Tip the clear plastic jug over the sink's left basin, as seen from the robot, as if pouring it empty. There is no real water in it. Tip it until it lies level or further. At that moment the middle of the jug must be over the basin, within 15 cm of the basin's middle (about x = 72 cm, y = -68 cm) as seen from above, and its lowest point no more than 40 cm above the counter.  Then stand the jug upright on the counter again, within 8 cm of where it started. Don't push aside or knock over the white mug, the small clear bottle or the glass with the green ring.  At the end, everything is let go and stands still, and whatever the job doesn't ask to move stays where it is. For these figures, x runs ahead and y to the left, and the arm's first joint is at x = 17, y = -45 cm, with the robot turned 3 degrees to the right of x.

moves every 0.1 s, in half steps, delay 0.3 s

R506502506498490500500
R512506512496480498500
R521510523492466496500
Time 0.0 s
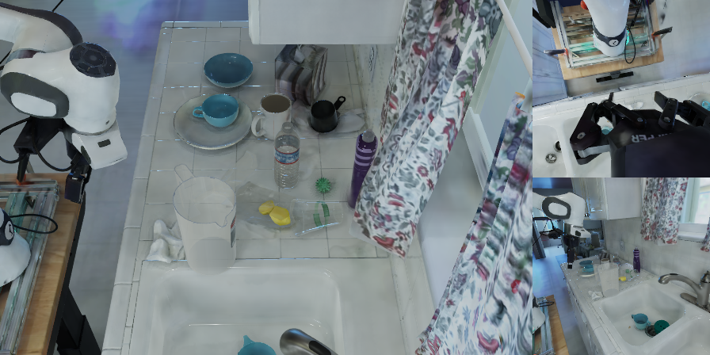C549 R407730445471595508517496599088e311632442

R531514527488454496500
R537514529484448495500
R539514532484444495500
R543512532484444497500
R545510532484442497500
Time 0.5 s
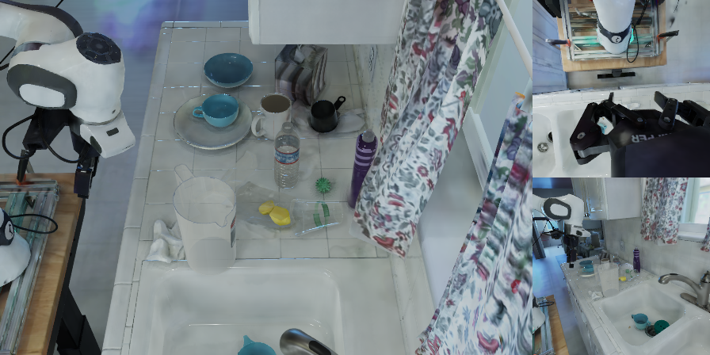C549 R408731449472596501501499600088e312631440

R547508534484444499500
R547508534482444499500
R547508536482444499500
R547508538482444501500
R547508538482444501500
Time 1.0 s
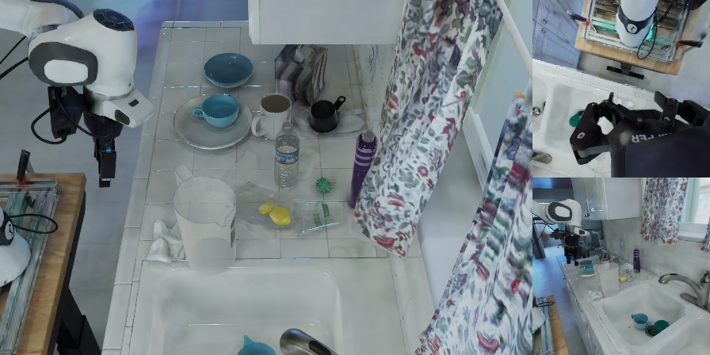C549 R413734456477596483468509594088e319628440

R547508538482444503500
R547508538480444503500
R546508540480444503500
R546508542480444505500
R546508542480444505500
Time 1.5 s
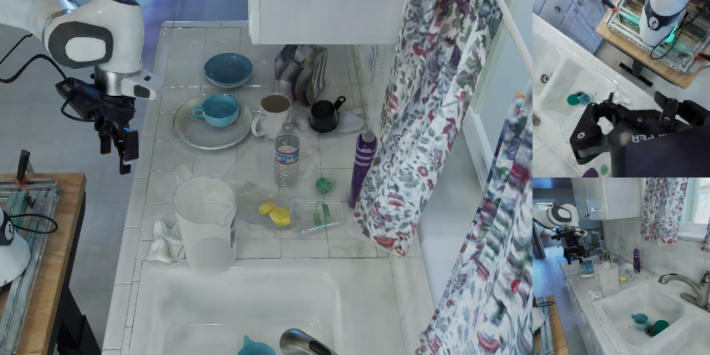C549 R418736463484593467441518578088e326626442

R548508542480446507500
R548510542480446507500
R546510542478448507500
R546510542478448509500
R546510540478448509500
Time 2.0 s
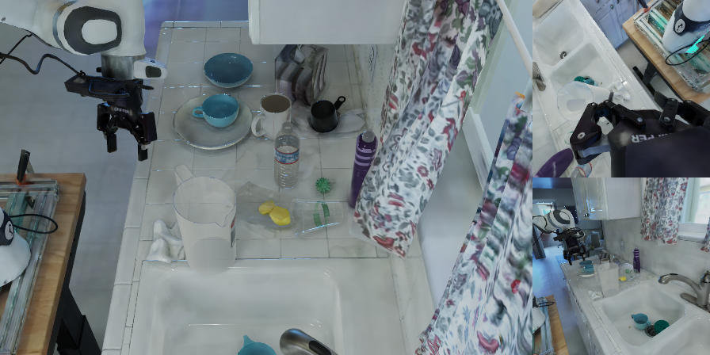C549 R424738470497587450416525548088e336625445

R544510540478448509500
R545510538476448511500
R543510536474448511500
R543510536474450511500
R541510534471452513500
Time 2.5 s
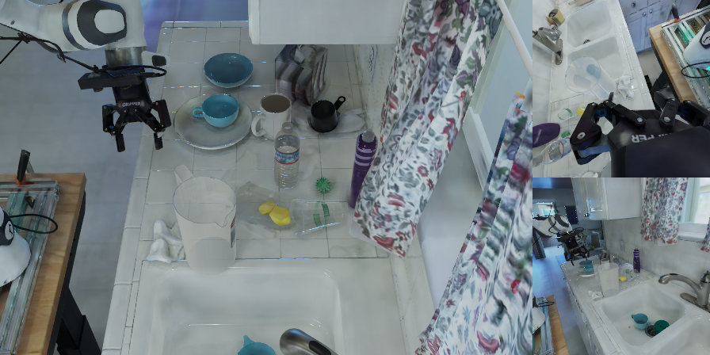C549 R430741477512579440404525514088e345625450

R541508530471452513500
R541508528469454513500
R531502519478466509500
R529502517478470509500
R529500515478472509500
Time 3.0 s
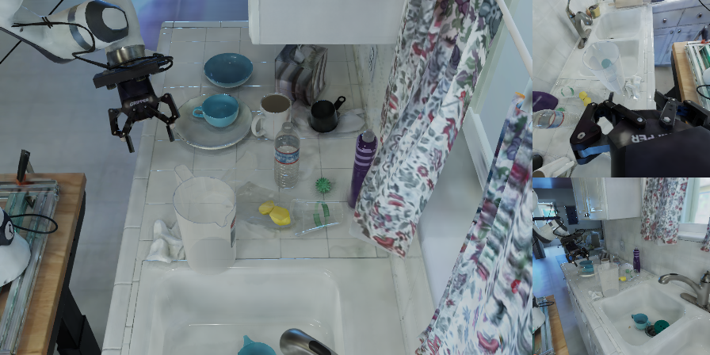C549 R436744482528570434404519480088e353626454

R530498513478472507500
R524498513484480505500
R522498511484480505500
R524498511484480505500
R526498511482476505500
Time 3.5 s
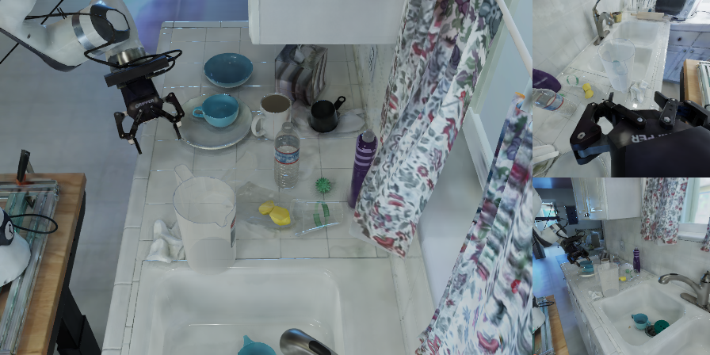C549 R440746484537564432409510460088e359627456

R524498511482478505500
R518496509486484503500
R514494507490492502500
R512490504494496502500
R512488504
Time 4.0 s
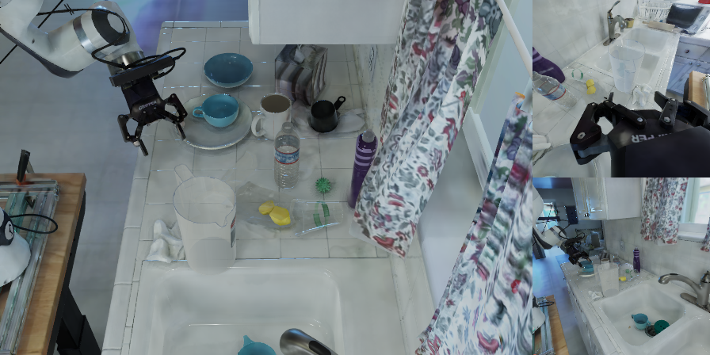C549 R442748486543559432415503448088e362628458

R512488504
R512488504
R510492504
R506496502
hold
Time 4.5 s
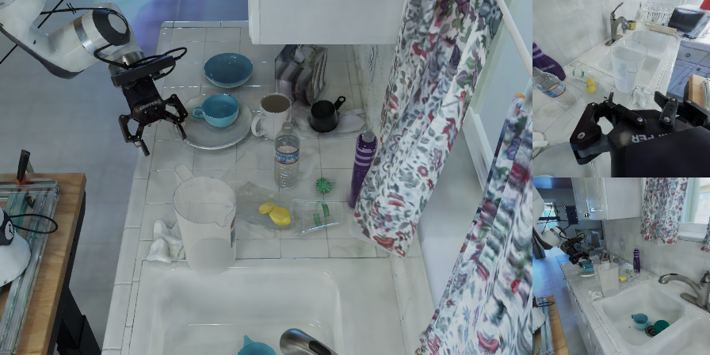C549 R443748486544558432416501446088e363628458

hold
hold
hold
hold
hold
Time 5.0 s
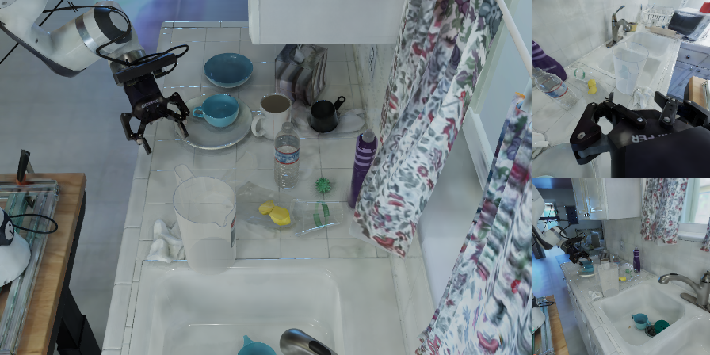C549 R444747486545558431416500446088e364628459

R509506478
R518514457
R527526435
R533540421
R529542429
R524544439
R520544449506498498500
R513540463506498498482
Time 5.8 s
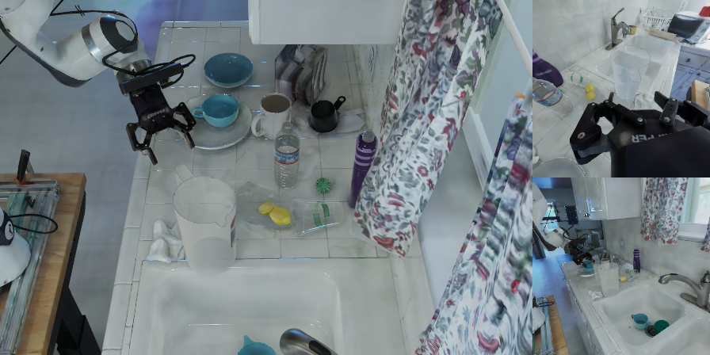C549 R449749478544556430416499446088e365628458

R509536472506500498482
R503528484508500498460
R498520494508500498460
R496516498508500498460
R494512500508500498460
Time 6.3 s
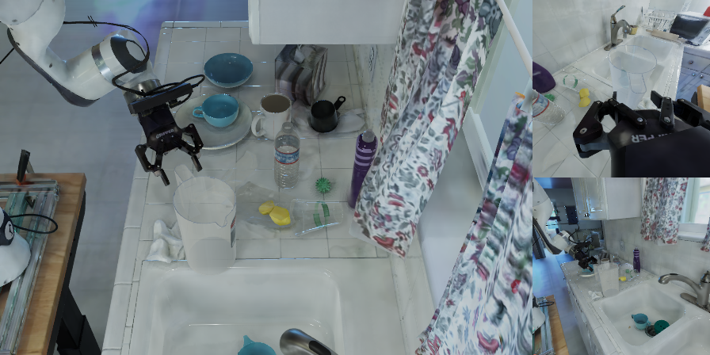C549 R453754469545555430416498445072e368629456

R494512498508500498460
R494512498508500498462
R496510496506502498471
R496510498506500498471
R496510498504500498471
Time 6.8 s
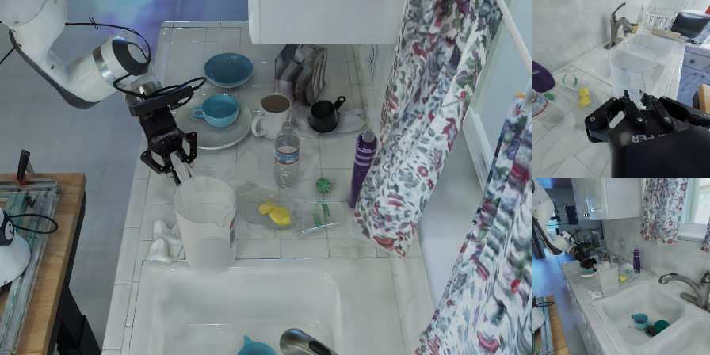C549 R453755469545556430416498445030e369629456

R494510498
R494508498
R494508498
R494508498
R494500498
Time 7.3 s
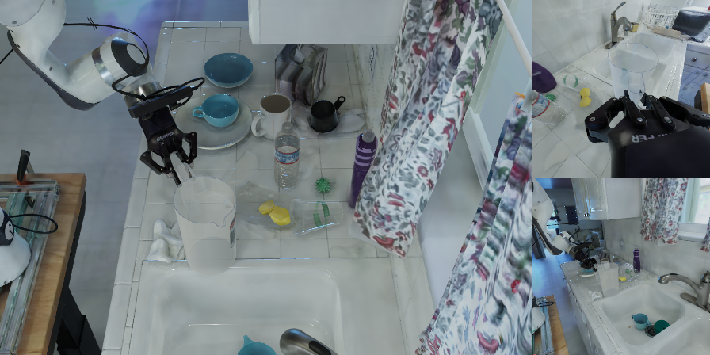C549 R453755469546556431416500445030e368629456

R494490498
R494456498
R494420498
R494386500
R494358500
R494382500
R490414498
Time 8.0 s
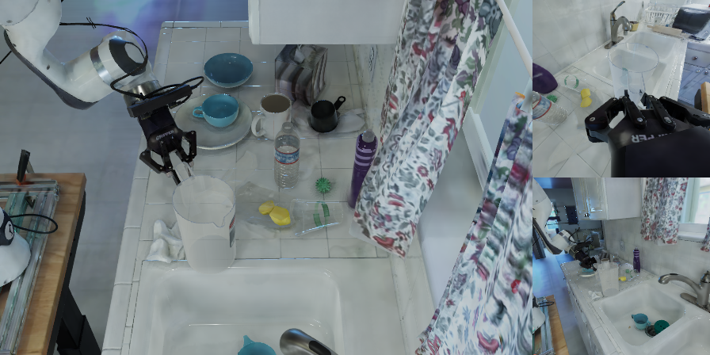C549 R453754469545557432416502445030e366628455

R484450493494500504490
R484472493494502506490
R486480495494502506490
R488478498494502506490
R492476498494500504490
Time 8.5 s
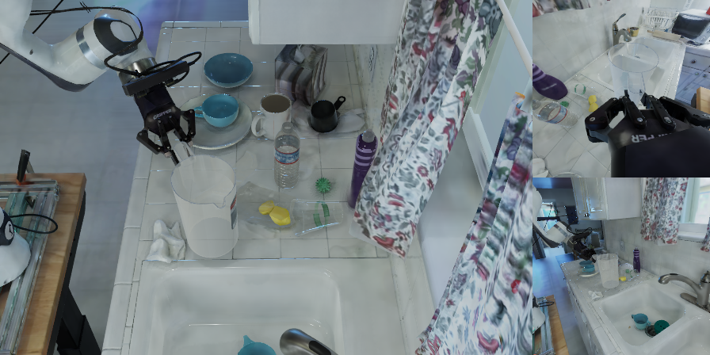C549 R454739469547558433417504445030e353625452

R496478500
R498482500
R500490500
hold
hold
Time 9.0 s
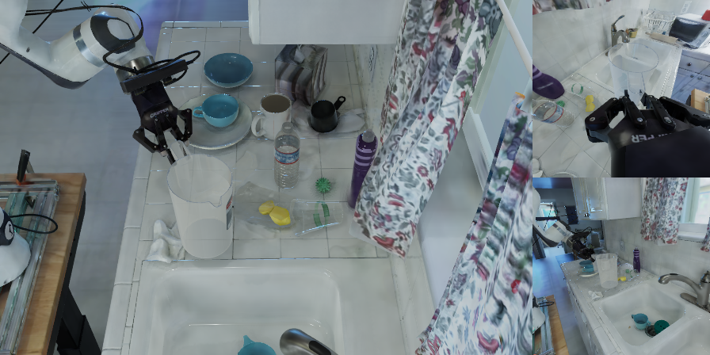C549 R453737469545557432416501445030e352625451

R502504502
R502504502
R502504502
R502504502
R502504502
R502504502
R502504502
R502504502
R509502480504506500490
R518498459506512502490
R527488433512518506490
R533480417518520509490
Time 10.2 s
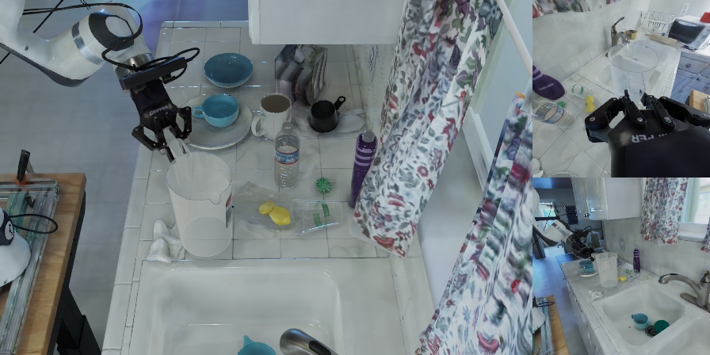C549 R453736468545557431416500445030e351625451

R536474411524520511490
R526476439520512507490
R524468441524510507490
R522464443530510507490
R520464445530510507490
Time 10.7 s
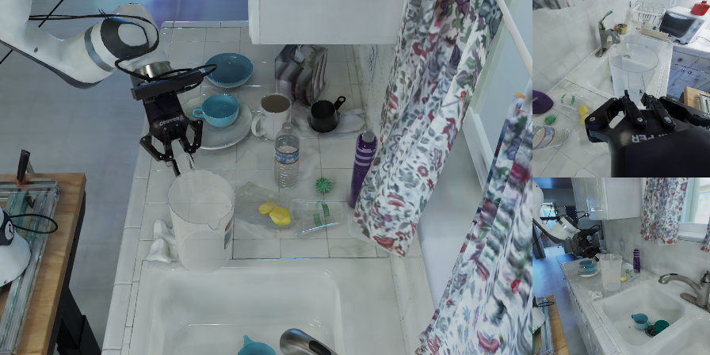C549 R457734456533564430410499457030e352625449

R524452441536508509490
R524448445542508510490
R524442449550506512490
R524438449552506510490
R526438449554504510490
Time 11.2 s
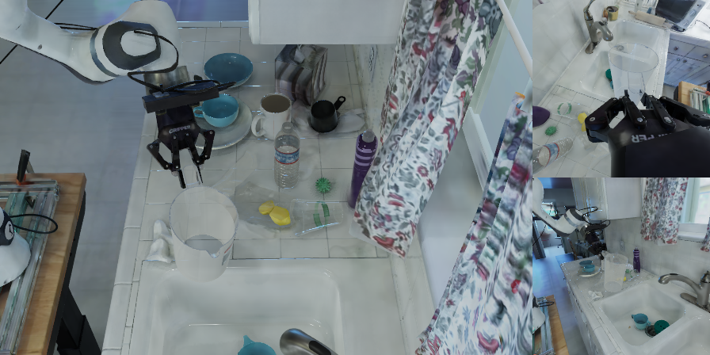C549 R461729444521577439406498465030e348624445

R526442449552502508490
R526446447552502510490
R524448445550502510490
R522452441550504512490
R526456439550504512490
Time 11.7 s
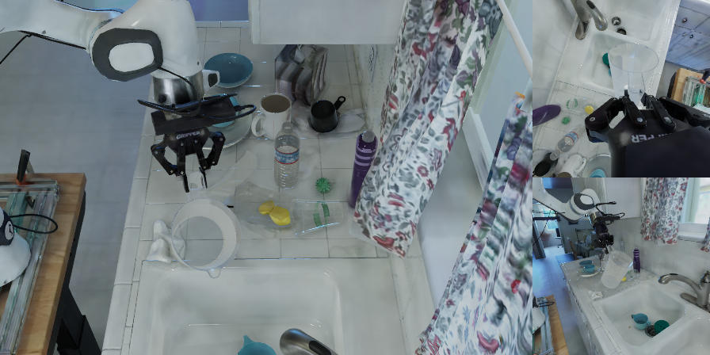C549 R465719434509594467404499470030e345624440

R531462435549504514490
R537466429549504514490
R539472425549502514490
R541476422549502514490
R543482418549502514490
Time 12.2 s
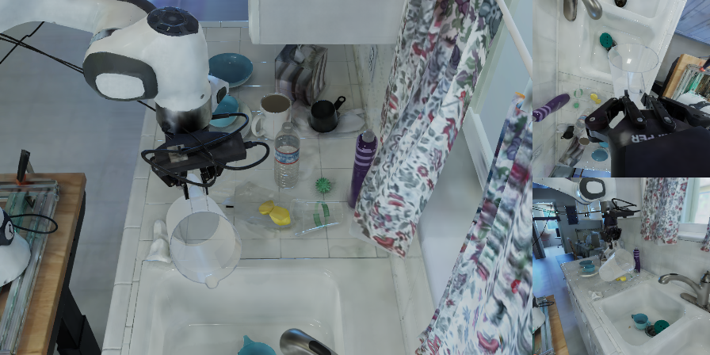C549 R466710424500600500404500473030e349625436

R543486414550502512490
R546492408550502512490
R546496404549500514490
R544502406545498514490
R544508412540498512490
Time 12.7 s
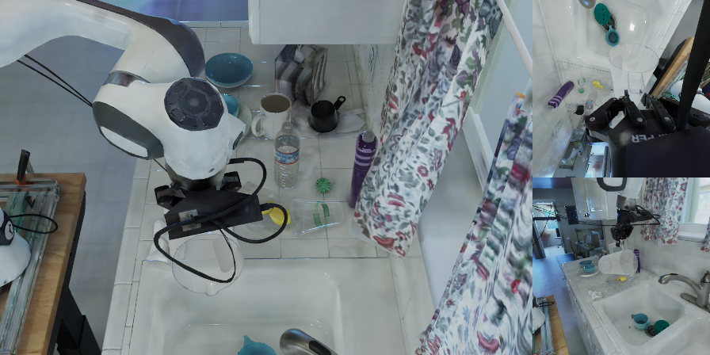C549 R470705411492594534403500476030e366628433

R539512421534498509490
R532508445520498507490
R526506453516498505490
R522500461514498505490
R517496465514500505490
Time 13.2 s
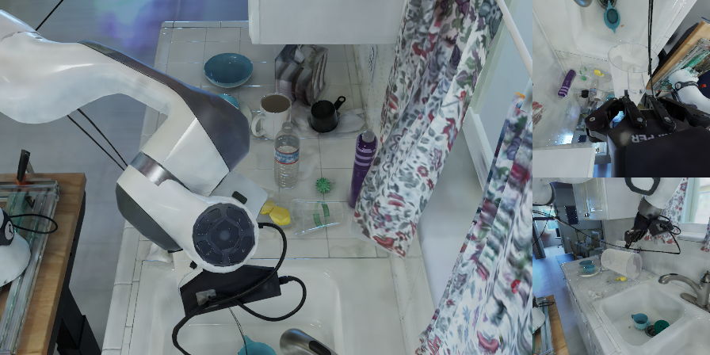C549 R474706397486580559403500476030e389639423

R515496463514500503490
R513500463512502502490
R511502464512502502490
R511502466510502502490
R511502468510502502490
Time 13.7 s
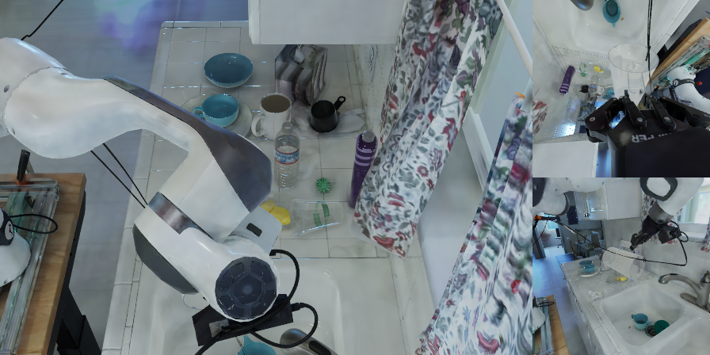C549 R477707392482573566403499475030e397649416

R509500474508502502490
R507498480
R507496486
R506494490
R504492492
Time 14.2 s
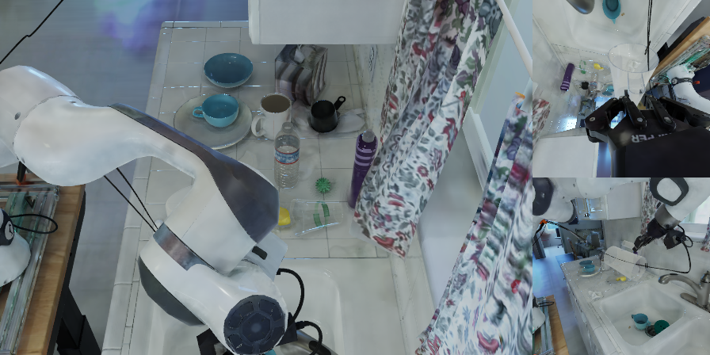C549 R478708388481569570403500474030e401655410

R502492492
R502494492
R500496494
hold
hold
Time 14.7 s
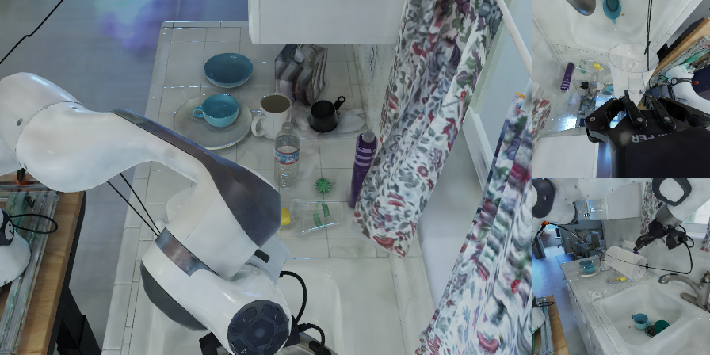C549 R478708387481568570404500474030e402657408

R502502504
R502502504
hold
hold
hold
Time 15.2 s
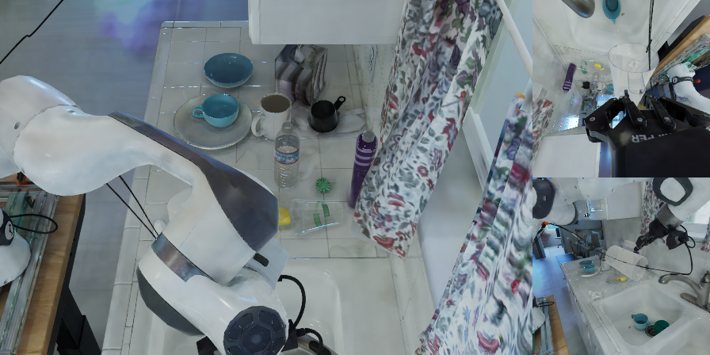C549 R478707386482568571403499475030e402657408

R495500514490500498490
R493500530480500493490
R486498557464498491490
R471492581454496488490
R463486575464494489490
R449484584467494487490
R443494582465496487490
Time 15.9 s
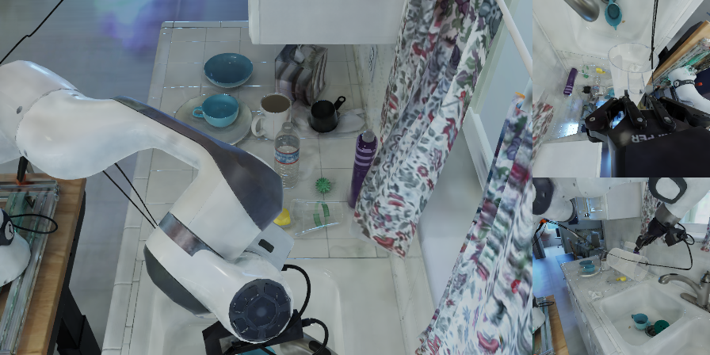C549 R481709390483575564403499475030e400653413

R443504564470498487490
R441506576469496487490
R441508582465494485490
R445510570469492487490
R445510578465490485490
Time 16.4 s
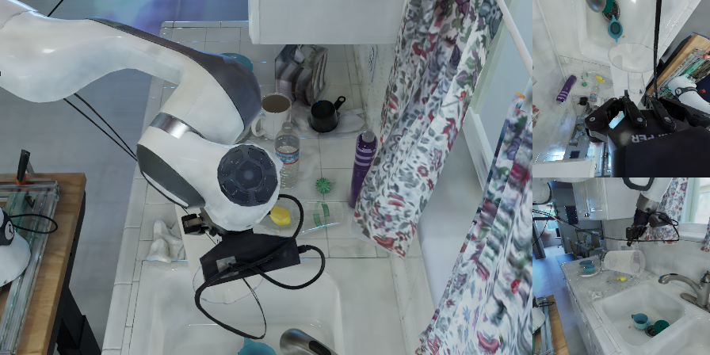C549 R479705404486589544404498472030e385636429

R445510580461490482490
R449512564467490485490
R447514570465488483490
R447516570461488480490
R454518554465490481490
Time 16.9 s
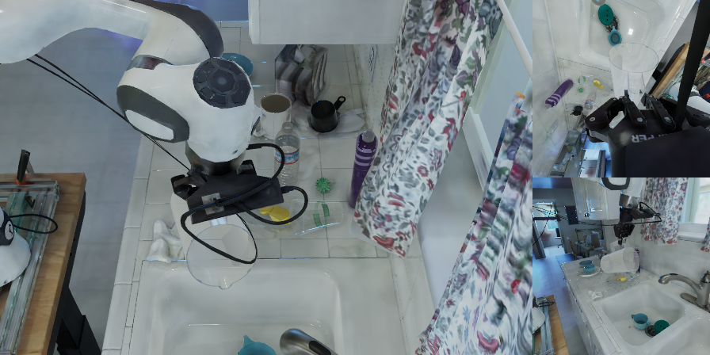C549 R474705418490596524405498470030e368628435

R453520562463488481490
R451522566459486478490
R460520548467486481490
R458524556463486479490
R458526558461484476490
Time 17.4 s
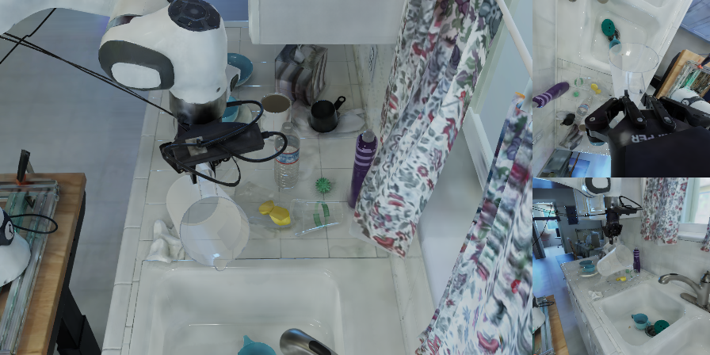C549 R469706431496600503406498466030e353625437

R466522543467486479490
R464528551465484477490
R464530553461482474490
R471526537467484479490
R468534547465482479490
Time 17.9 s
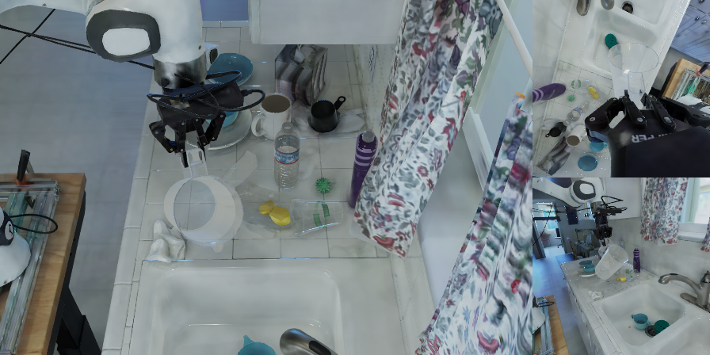C549 R464710444505598482407498462030e343624439

R470538549461482476490
R477532537469484479490
R476542543467482477490
R476548543465480475490
R483542533469482479490
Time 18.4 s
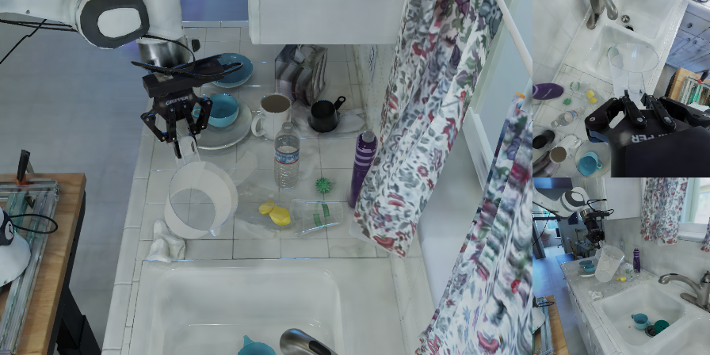C549 R459715454516591462409498458030e339624442

R482556539467480479490
R486566539467480479490
R493564536469482481490
R495578534469482481490
R499584530469484481490
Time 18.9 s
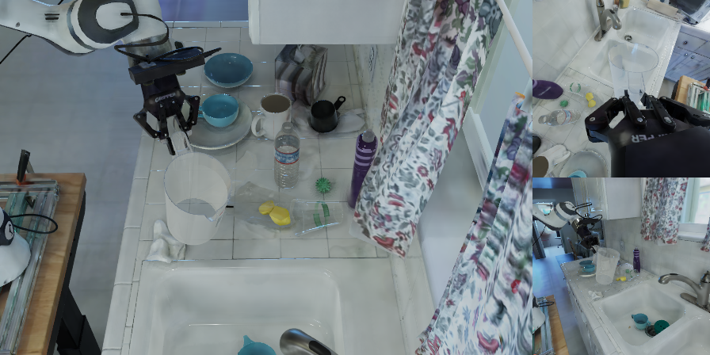C549 R454723462528579446411500454030e339625446

R499586524467484481490
R499588518474488487490
R501582514480490493490
R504570510486490495490
R508554508488490498490
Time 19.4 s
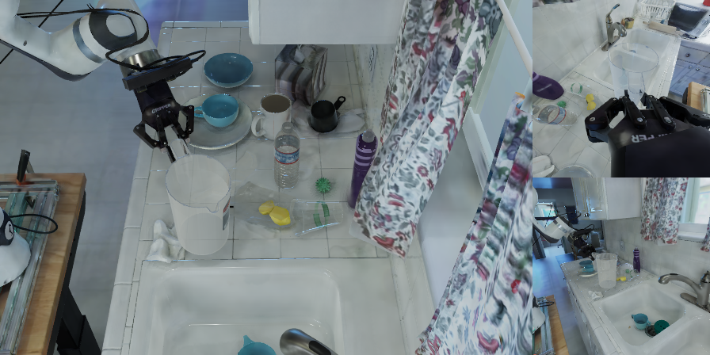C549 R453737468540564435414502449030e349625451

R510542510490490498490
R508532510492490498490
R508520508492490498490
R506516504492490498490
R504514502492490498490
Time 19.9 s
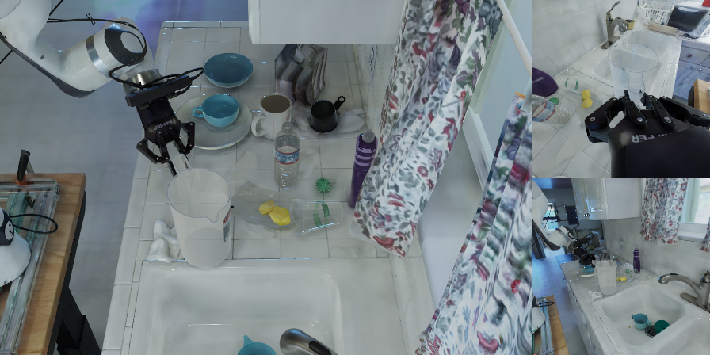C549 R452749470542560432414502449030e362627454

R504516502492490500490
R504514502492488500490
R504514502494488500490
R504514502494488500490
R504510502494490500490
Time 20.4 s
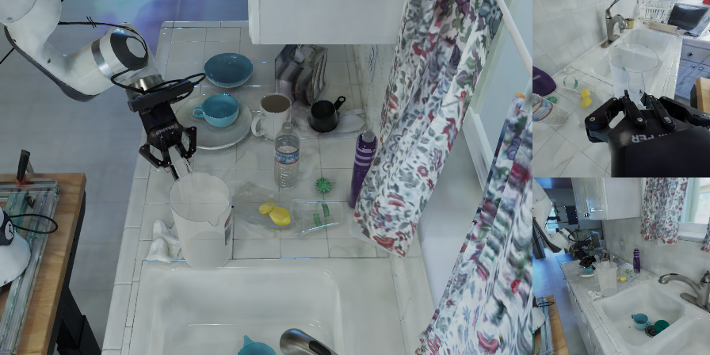C549 R452753470541559431414502450030e366628455

R502508502494490500490
R502508502494490500490
R500506502494488500490
R500506502494488500490
R500506502494488500490
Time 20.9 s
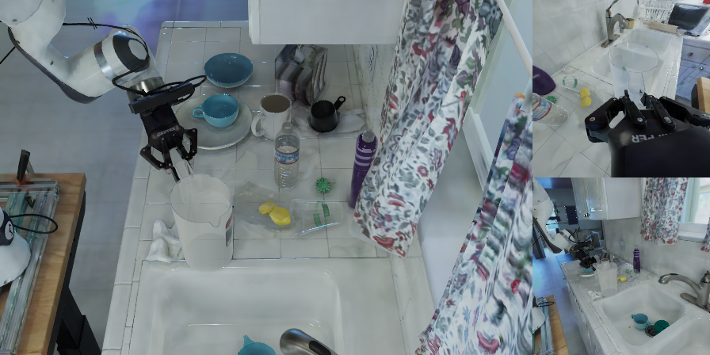C549 R453754471541559431414502450030e368629456

R498506502496490500490
R496502500496494500490
R494500498
R496500498
R496498496
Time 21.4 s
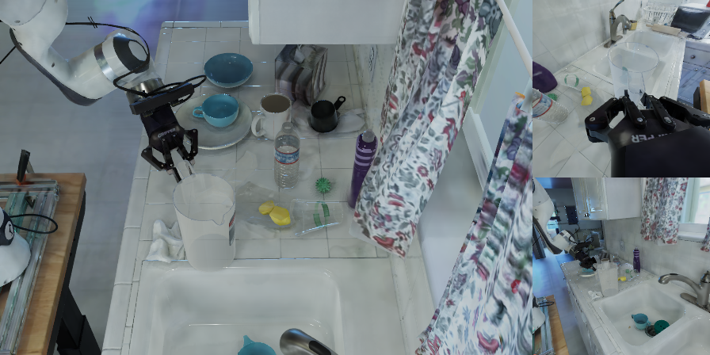C549 R453755471544558431415501447030e369629456

R498498496
R498498496
R498498496
R498498496
R498498496
R498498496500500500524
R498498496500500500524
R498498498500500500524
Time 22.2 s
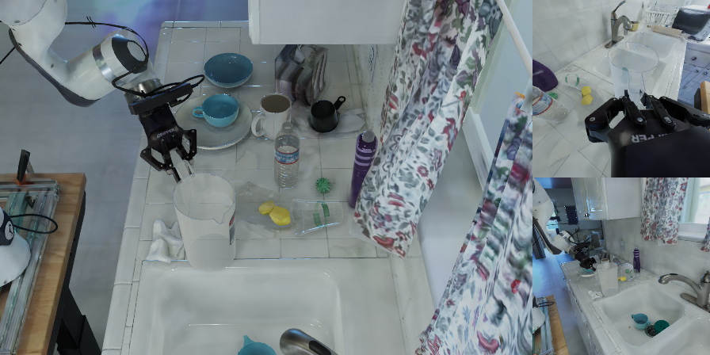C549 R453755471545557431416501445030e369629456

R500498500502500500516
R502496502502500500507
R502498502
hold
hold
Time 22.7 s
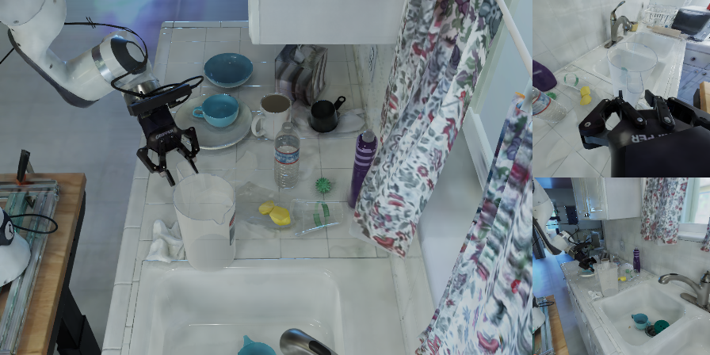C549 R453755471545557431416500445053e369629456

hold
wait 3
R491492516502500502535
R483480527502500502535
R468454553500500500533
R455430574498498500523
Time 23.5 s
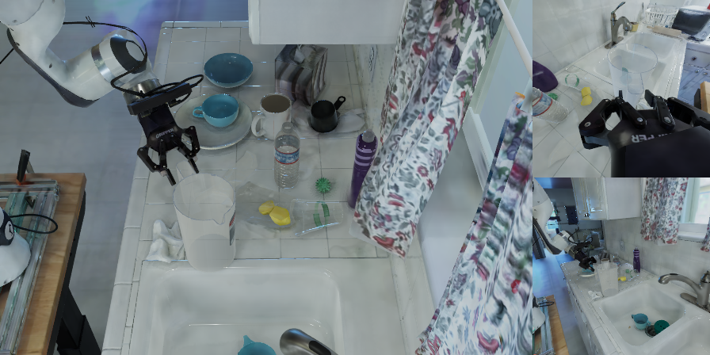C549 R453755471545557431416501446054e368629456

R449408584496498500514
R447396586496498500505
R464420559
R479448529
R492474508494500502500
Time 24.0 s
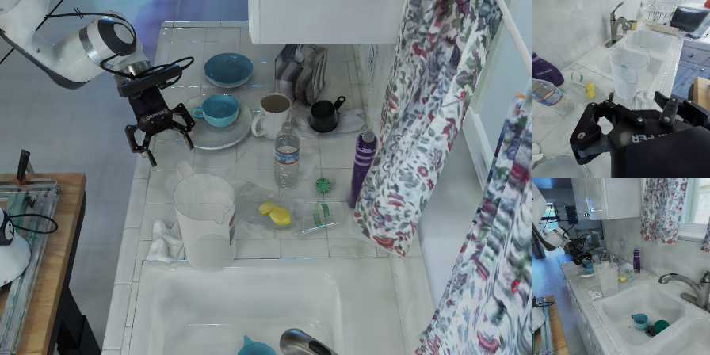C549 R446748481545559433416502446088e362627456

R496490498494502504500
R496496498494502504500
R496496498494502504500
R498498502494502504500
R500498506
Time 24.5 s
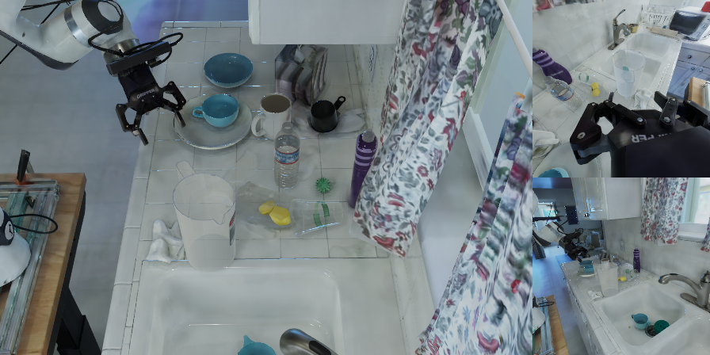C549 R443740486546558433417503445088e355626456

R500502508
R500504508
R500504506
R500502502
hold
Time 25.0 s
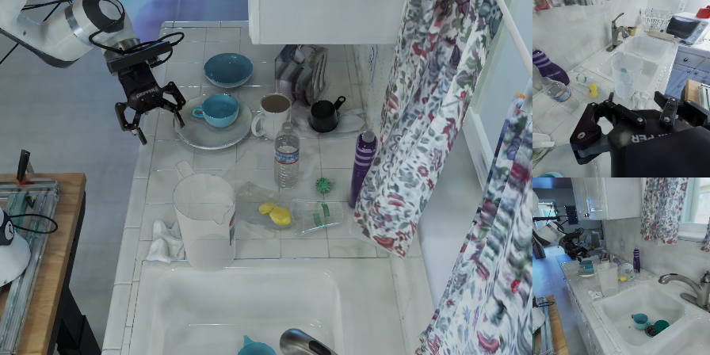C549 R443739486545557431416501446088e356626456

hold
hold
hold
hold
hold
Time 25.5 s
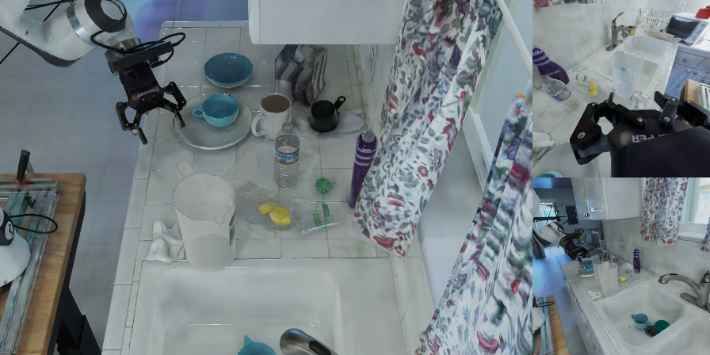C549 R443739486544557431416500446088e357627457

hold
hold
hold
hold
hold
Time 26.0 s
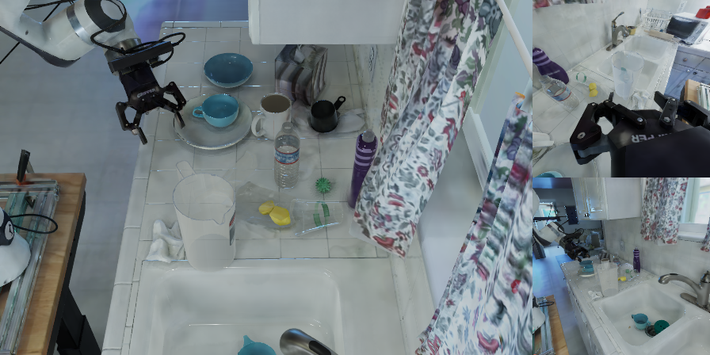C549 R443739486544557431416500446088e357627457

hold
hold
hold
hold
hold
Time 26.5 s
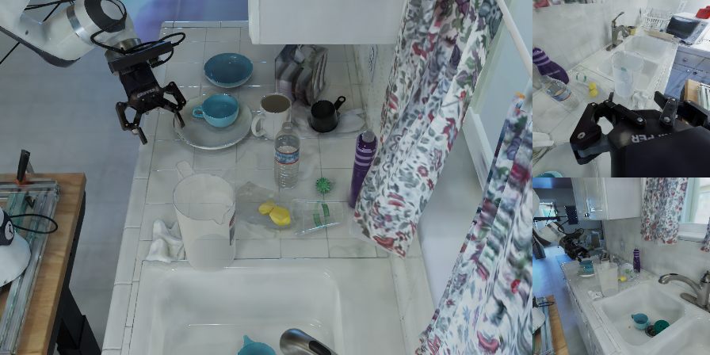C549 R443739486544557431416500446088e357627457

done
